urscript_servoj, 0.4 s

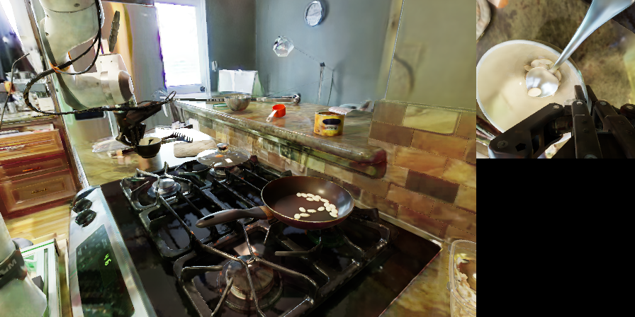R joints 3 18 46 -129 -29 154 -49, 376 461 78, 15 19 -97, -85 -47 -22, 6. Camera 176 -518 395, 52 77 -37, 82 -57 -2
servoj([0.0552, 0.3162, 0.8071, -2.2555, -0.5087, 2.6883, -0.8514])
rq_move(238)

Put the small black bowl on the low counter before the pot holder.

servoj([0.0625, 0.3266, 0.7984, -2.2519, -0.5205, 2.6911, -0.8447])
rq_move(254)
